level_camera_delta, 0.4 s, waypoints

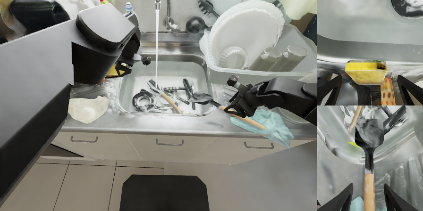R 270 477 275, -34 90 26, 61 0 79, 50. L -180 480 490, -46 89 3, 0 3 -100, 91. Base. Camera 649, -1 86 50, 100 1 0

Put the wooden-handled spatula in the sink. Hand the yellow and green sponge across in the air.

R506508501501500500501 L499514505506502502501 B500500500
